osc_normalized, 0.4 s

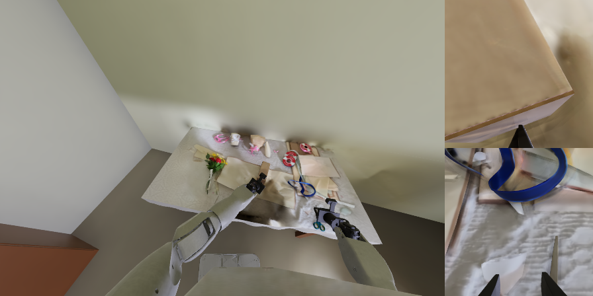R 384 -528 86, 68 -12 -73, -18 -98 -1, 30. L 583 -222 22, 52 -55 -65, -72 -70 1, 0. Base. Camera 158 60 909, 66 0 -75, 1 -100 0

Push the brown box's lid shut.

[0.241, 0.254, 0.026, 0.006, 0.037, -0.071, 0.01, 0.035, -0.016, 0.010, -0.005, -0.004, -0.003, 1.00, 0.000, 0.000, 0.000]
